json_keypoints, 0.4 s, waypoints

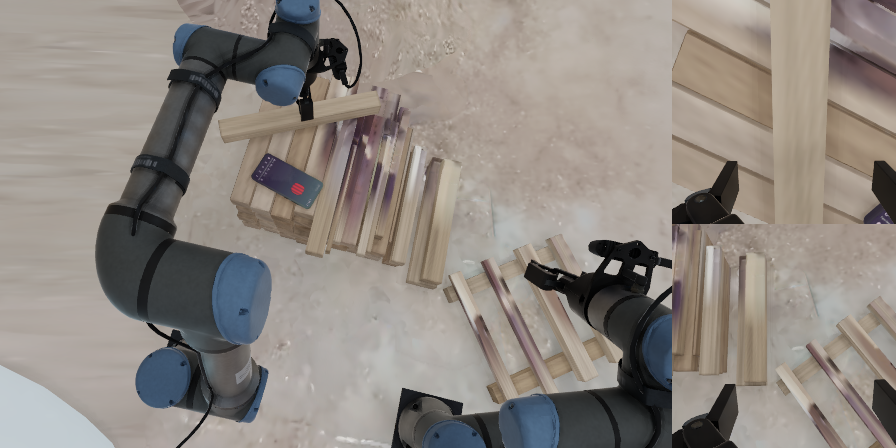R 371 -366 524, 46 0 -89, 2 -100 0, 88. L 670 195 361, -1 1 -100, -89 -46 0, 87. Camera 167 33 1233, 26 1 -97, 24 -97 5
{"right": {"points": [316.2, -367.0, 630.9, 370.3, -312.6, 524.1, 372.0, -420.2, 524.4]}, "left": {"points": [670.6, 194.2, 480.6, 622.2, 170.2, 360.8, 717.5, 219.6, 360.5]}}

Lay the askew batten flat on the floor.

{"left": {"points": [671.6, 194.1, 424.2, 629.2, 173.5, 304.4, 712.3, 216.5, 304.1]}}
